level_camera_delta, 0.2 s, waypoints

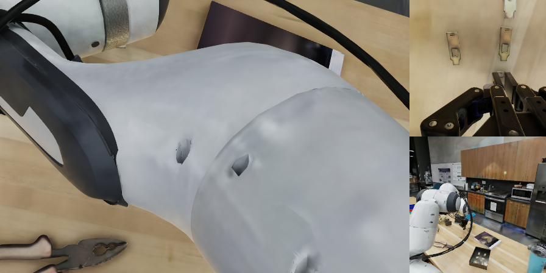R -13 676 335, -1 100 4, 4 4 -100, 11. Camera 695, 25 92 29, 96 -26 0

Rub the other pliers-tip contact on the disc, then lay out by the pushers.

R501504499500500500492
